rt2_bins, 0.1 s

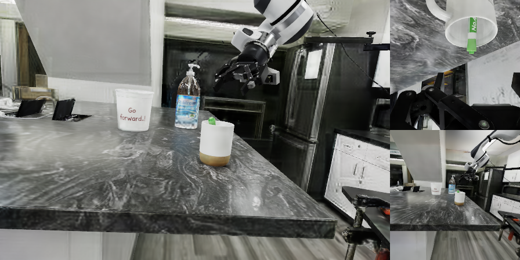R 573 -127 199, 36 63 -69, -87 49 0, 84. Camera 498 527 211, 23 -96 -19, -96 -25 9

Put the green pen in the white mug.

0 128 128 128 128 128 128 1
